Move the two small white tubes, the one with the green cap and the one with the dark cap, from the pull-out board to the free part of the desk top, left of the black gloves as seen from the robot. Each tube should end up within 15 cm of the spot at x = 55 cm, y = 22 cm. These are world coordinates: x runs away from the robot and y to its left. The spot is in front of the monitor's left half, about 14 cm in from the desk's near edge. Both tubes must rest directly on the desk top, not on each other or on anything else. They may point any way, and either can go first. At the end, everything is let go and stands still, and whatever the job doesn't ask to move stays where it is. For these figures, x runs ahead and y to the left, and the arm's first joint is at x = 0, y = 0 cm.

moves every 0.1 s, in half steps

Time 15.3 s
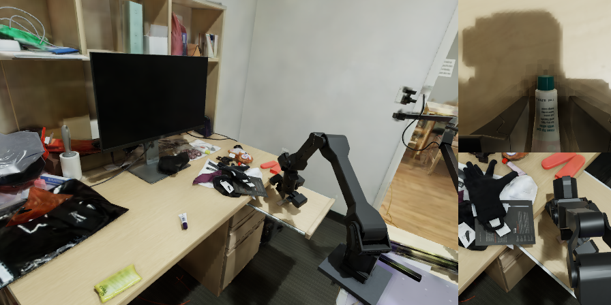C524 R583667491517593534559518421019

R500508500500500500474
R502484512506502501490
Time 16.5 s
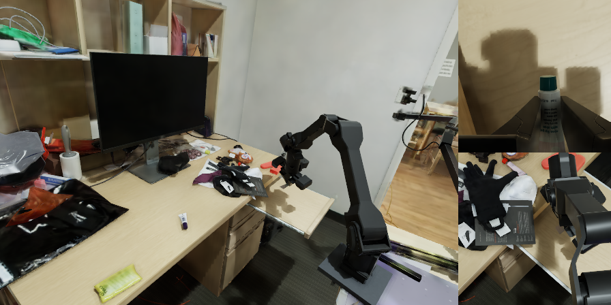C524 R579639487516593534560518422011

R441398488500486500490
R429406484502484500490
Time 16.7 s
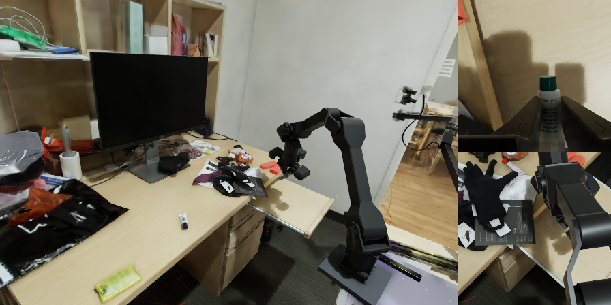C524 R573629486514593535564518425011

R424412481500482500490
R426410480500482500490
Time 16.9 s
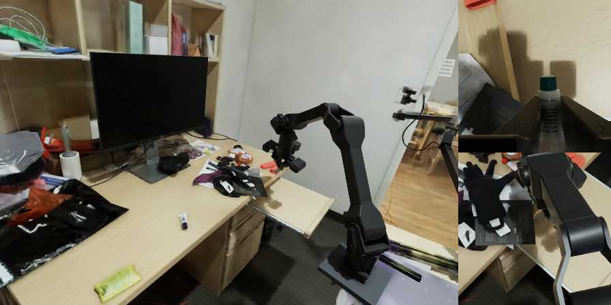C524 R567622485513593536568518429011

R426408478500482500490
R427410474500482500490
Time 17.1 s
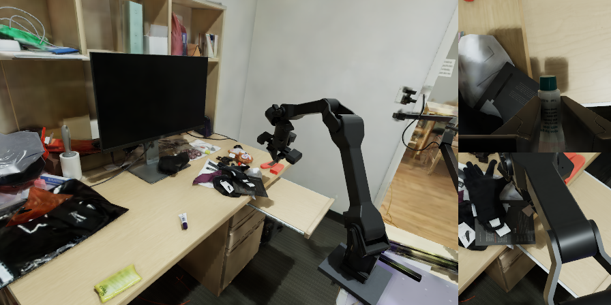C524 R558611482510593536573518434011

R456448484500490500490
R487484494
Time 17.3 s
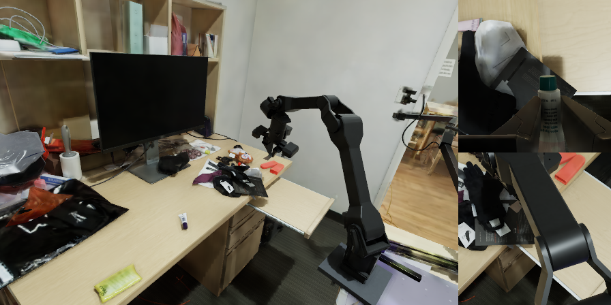C524 R554606481508593537575519437011

hold
hold
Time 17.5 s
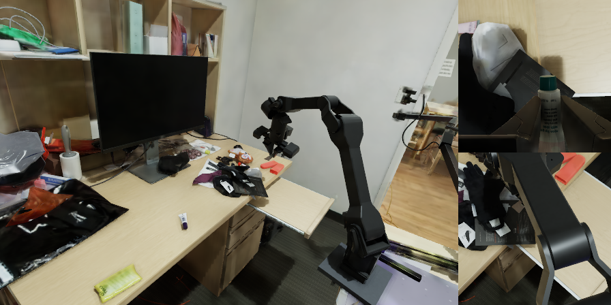C524 R554606481509593537575518436011

hold
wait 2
R490504499500496500490
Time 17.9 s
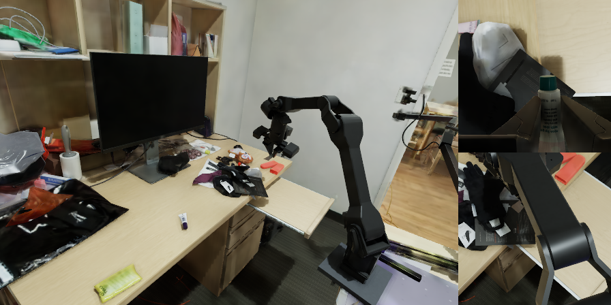C524 R554606481509593537575518436011

R466514497498482500490
R430528492496464499490
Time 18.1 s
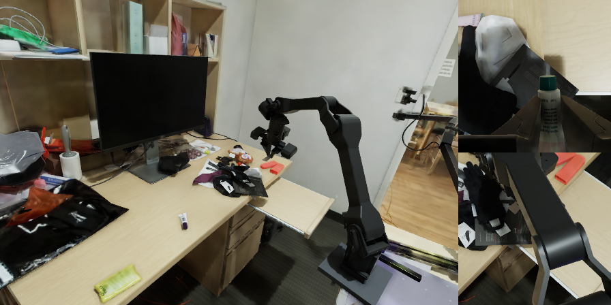C524 R550608481506593537579518442011

R397540484496448497490
R370552474496436497490
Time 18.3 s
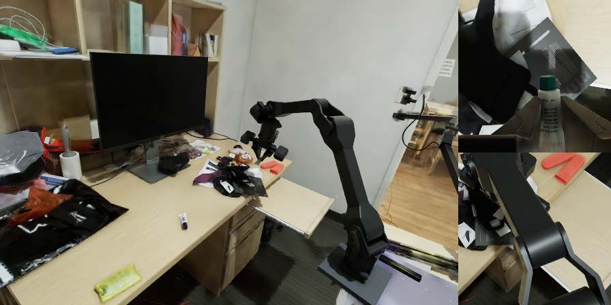C524 R539613478499593536589517458011

R354562460498426498490
R342566446498420500490
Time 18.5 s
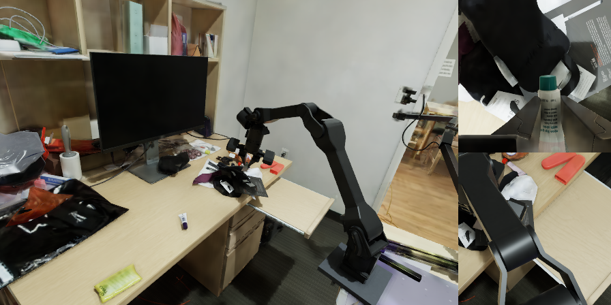C524 R524619473490594533597516483011

R338570429500416500490
R342572416502414500490
